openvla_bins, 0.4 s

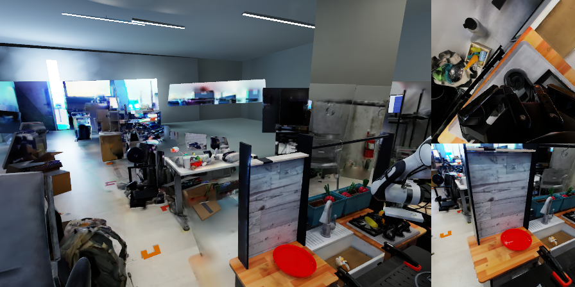R 892 467 1061, 0 97 23, -90 -9 42, 31. Camera 841, 0 -97 -23

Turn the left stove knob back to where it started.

128 128 128 129 129 129 15
